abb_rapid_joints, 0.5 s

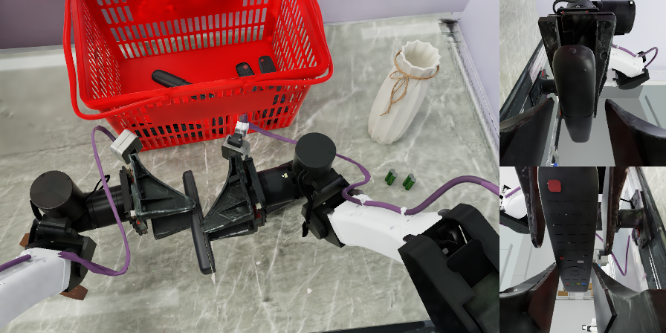R joints 34 112 58 54 -71 90, 242 62 210, -26 97 0, -1 -1 -100, 35. L joints -9 90 30 59 67 -90, 270 90 211, 24 -97 0, 0 0 100, 60. Camera 14 0 870, 44 0 -90, -1 -100 0
T_ROB_R: MoveAbsJ [33.8,112.2,57.7,53.8,-71.3,90.3], vmax, fine, tool0;
T_ROB_R: g_MoveTo 34.7;
T_ROB_L: MoveAbsJ [-8.8,90.0,30.3,58.9,67.0,-89.8], vmax, fine, tool0;
T_ROB_L: g_MoveTo 60.3;

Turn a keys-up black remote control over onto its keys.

T_ROB_R: g_MoveTo 0.2;
T_ROB_L: MoveAbsJ [-9.3,89.8,30.2,58.9,65.6,-90.0], vmax, fine, tool0;
T_ROB_L: g_MoveTo 59.9;
